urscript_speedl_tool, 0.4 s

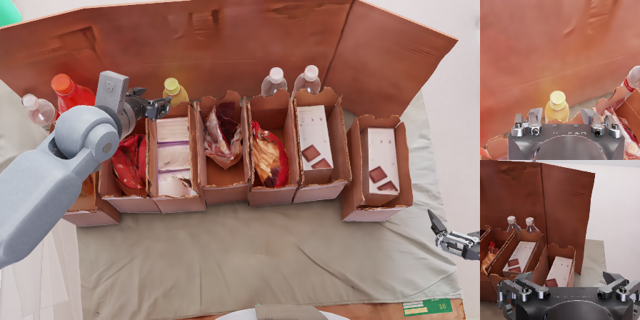R 392 807 179, -18 57 80, 98 0 22, 103. L -185 911 449, 22 76 62, 94 0 -33, 60. Camera 1172, 0 95 31, 100 0 0

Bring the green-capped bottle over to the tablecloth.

speedl(in_tool([0.000, 0.000, 0.000, 0.00, 0.00, 0.00]), a=5) # right
rq_move(0) # right
speedl(in_tool([-0.006, 0.004, 0.054, -0.01, -0.03, 0.00]), a=5) # left
rq_move(108) # left
